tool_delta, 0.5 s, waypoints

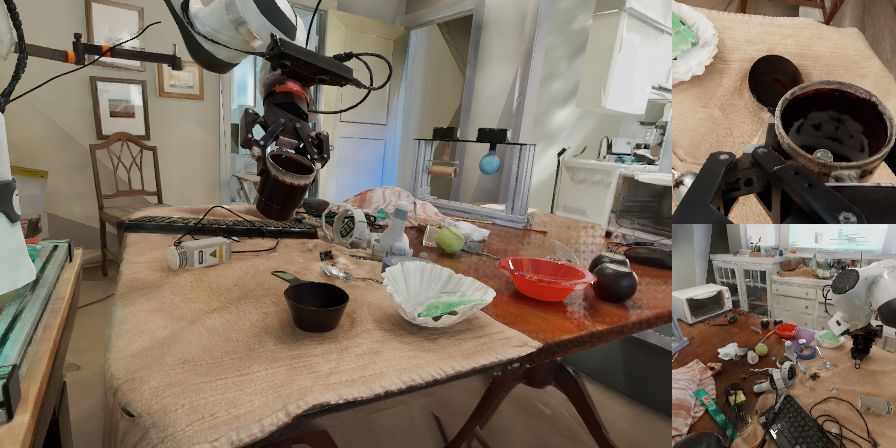R -68 62 579, 13 74 -66, -90 -19 -40, 74. Camera 243, 1 22 98, 100 -6 0

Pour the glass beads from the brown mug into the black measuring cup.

R493494571450452506460
